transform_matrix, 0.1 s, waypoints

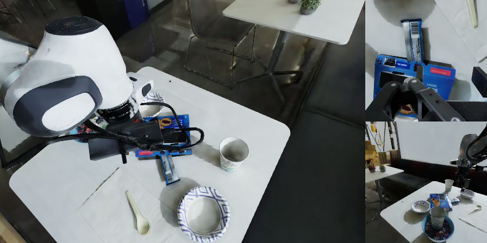R 452 -90 173, 1 -2 -100, -72 69 -2, 68. Camera 314 -356 638, 47 37 -80, 54 -84 -6
matrix: -0.693 -0.721 0.013 0.452 -0.721 0.693 -0.016 -0.090 0.003 -0.020 -1.000 0.173; gripper: 0.068

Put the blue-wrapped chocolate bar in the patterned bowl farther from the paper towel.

matrix: -0.680 -0.733 0.022 0.472 -0.733 0.680 -0.011 -0.116 -0.007 -0.023 -1.000 0.124
